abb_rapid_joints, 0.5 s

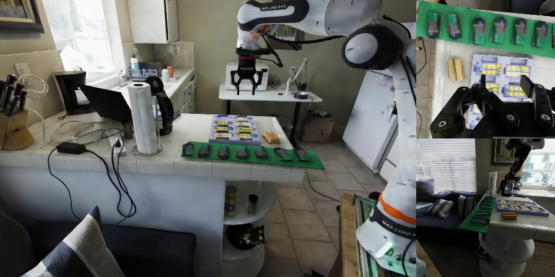R joints -14 24 -6 -69 13 78 37, 595 -142 228, -17 25 -95, 83 56 0, 63. Camera 225 698 460, 50 -74 -45, -83 -56 1
MoveAbsJ [-13.6,23.8,-6.4,-69.0,12.8,78.3,36.6], vmax, fine, tool0;
g_MoveTo 63.0;

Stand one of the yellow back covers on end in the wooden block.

MoveAbsJ [-13.4,31.3,-3.5,-64.6,6.2,74.0,13.0], vmax, fine, tool0;
g_MoveTo 63.1;
